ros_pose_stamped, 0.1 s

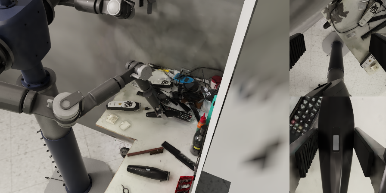R 640 10 83, 41 13 -90, 28 -96 -1, 41. L 459 387 404, -1 -1 -100, 67 -74 0, 75. Camera 732 -804 1057, -16 67 -72, 97 23 0
right_pose: {position: {x: 0.6399, y: 0.0102, z: 0.0833}, orientation: {x: -0.965, y: -0.137, z: -0.219, w: 0.036}}
right_gripper: {position: 0.0414}
left_pose: {position: {x: 0.4588, y: 0.3872, z: 0.4043}, orientation: {x: 0.932, y: 0.361, z: -0.009, w: 0.004}}
left_gripper: {position: 0.0747}

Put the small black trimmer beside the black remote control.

right_pose: {position: {x: 0.6514, y: 0.0116, z: 0.0655}, orientation: {x: -0.976, y: -0.036, z: -0.213, w: 0.011}}
right_gripper: {position: 0.0314}
left_pose: {position: {x: 0.4588, y: 0.3872, z: 0.4043}, orientation: {x: 0.933, y: 0.360, z: -0.009, w: 0.003}}
